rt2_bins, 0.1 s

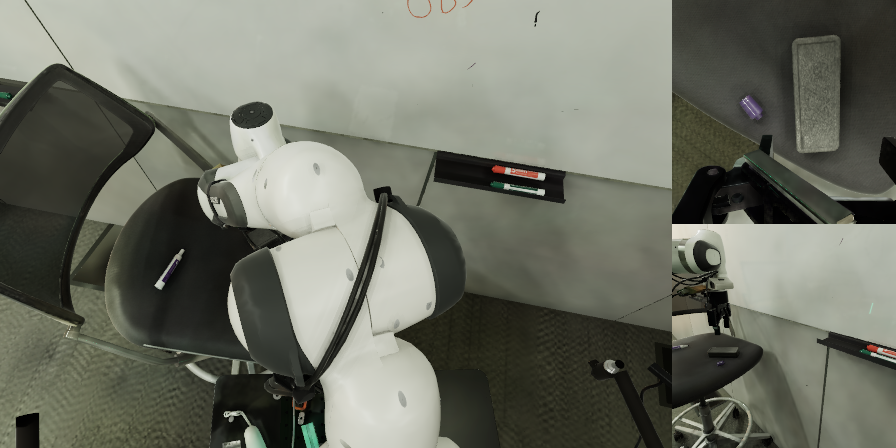R 539 206 94, 0 2 -100, 87 50 1, 76. Camera 45 55 1009, 45 0 -89, 1 -100 0

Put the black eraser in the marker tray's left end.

0 128 128 128 128 128 128 27
